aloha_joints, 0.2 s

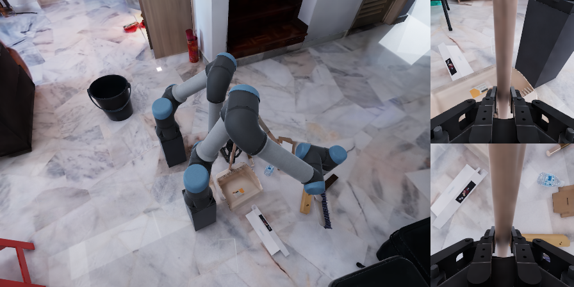R joints -214 -66 103 -117 -86 191, 532 -433 371, -10 15 -98, 72 70 3, 18. L joints -222 -41 133 -196 -145 69, 283 -95 247, -44 -71 -55, -86 50 5, 17. Camera -139 -738 1451, 26 54 -80, 90 -44 0
[-3.867, -0.707, 2.314, -3.424, -2.539, 1.209, 0.20, -3.741, -1.157, 1.797, -2.040, -1.505, 3.330, 0.21]

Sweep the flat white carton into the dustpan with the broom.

[-3.867, -0.707, 2.314, -3.424, -2.539, 1.209, 0.00, -3.735, -1.167, 1.799, -2.027, -1.510, 3.340, 0.00]
